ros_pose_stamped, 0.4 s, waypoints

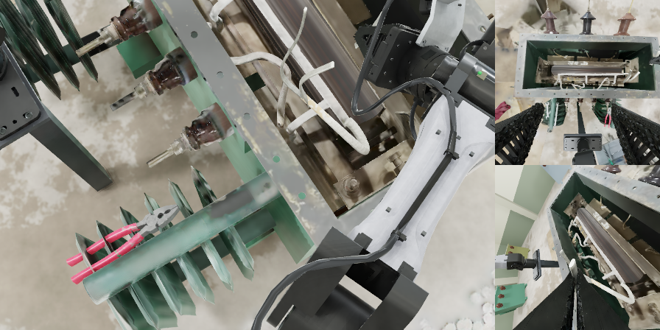R 413 27 978, -12 80 -58, 65 -37 -66, 4. L 278 331 1156, 46 -2 -89, 0 -100 2, 94. Camera 120 -176 1862, 10 16 -98, 84 -53 0
right_pose: {position: {x: 0.4127, y: 0.0272, z: 0.9778}, orientation: {x: -0.822, y: -0.340, z: -0.109, w: 0.445}}
right_gripper: {position: 0.0041}
left_pose: {position: {x: 0.2776, y: 0.3311, z: 1.1561}, orientation: {x: 0.971, y: 0.002, z: 0.238, w: 0.011}}
left_gripper: {position: 0.0940}

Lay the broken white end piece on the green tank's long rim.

right_pose: {position: {x: 0.3348, y: 0.0097, z: 0.9381}, orientation: {x: -0.831, y: -0.516, z: -0.001, w: 0.206}}
right_gripper: {position: 0.0000}
left_pose: {position: {x: 0.2775, y: 0.3310, z: 1.1563}, orientation: {x: 0.971, y: 0.002, z: 0.238, w: 0.011}}
